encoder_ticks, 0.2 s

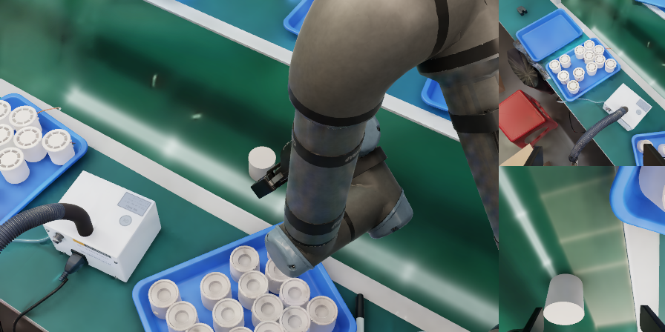R joints -74 -135 -134 28 94 -187, 530 -190 89, 43 20 -88, -41 91 1, 87. L joints -43 -53 -110 -85 71 43, 371 301 627, 47 3 -88, 1 -100 -3, 87. Camera -74 65 1057, 54 -18 -82, -32 -95 0
1207,508,520,2365,3118,-81,87,1556,1444,797,1078,2857,2532,87

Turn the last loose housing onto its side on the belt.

1134,348,549,2682,3188,-120,87,1556,1444,797,1078,2857,2532,87
